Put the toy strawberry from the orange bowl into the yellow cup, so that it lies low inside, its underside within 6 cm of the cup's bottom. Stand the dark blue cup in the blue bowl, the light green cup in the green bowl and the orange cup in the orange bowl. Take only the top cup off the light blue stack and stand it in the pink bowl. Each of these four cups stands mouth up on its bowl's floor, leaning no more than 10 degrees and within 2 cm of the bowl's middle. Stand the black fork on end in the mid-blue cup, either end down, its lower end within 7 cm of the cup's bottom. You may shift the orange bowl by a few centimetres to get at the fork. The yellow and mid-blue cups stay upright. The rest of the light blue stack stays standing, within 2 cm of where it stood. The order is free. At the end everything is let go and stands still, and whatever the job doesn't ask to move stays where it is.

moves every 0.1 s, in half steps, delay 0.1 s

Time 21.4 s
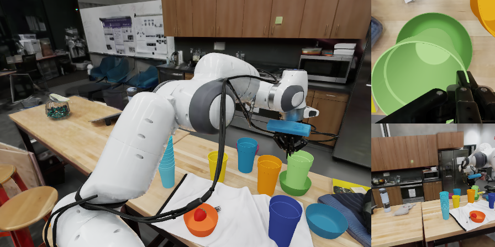C526 R598631429506600492423509563003e501543361

R502514503
R502510503502498496529
R502508503502500496529
R501506502502500496529
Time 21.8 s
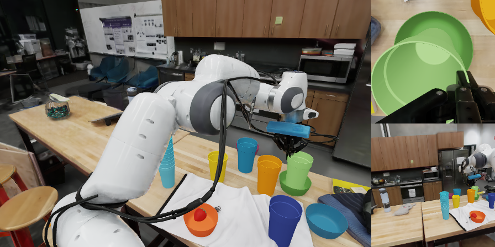C526 R598632429506600492423509563006e501543362

R503506500502500496524
R501506502502500496515
R501506502502500496506
R500506500
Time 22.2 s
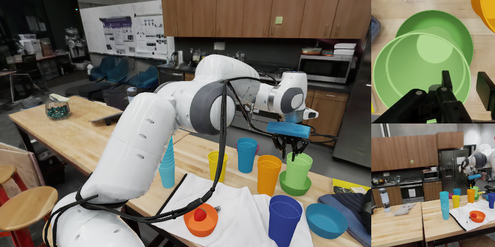C526 R598633429507600493423510563032e501543362

R499504498
hold
R496496498
R496494498
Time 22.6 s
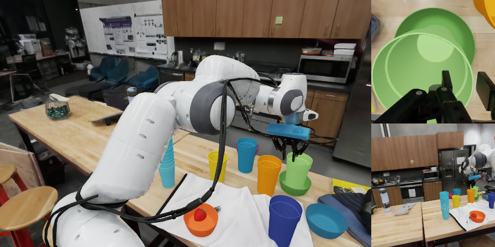C526 R599634430507600494423510563032e501543362

R496494498
R496494498
R496458498
R498424497
R488404484
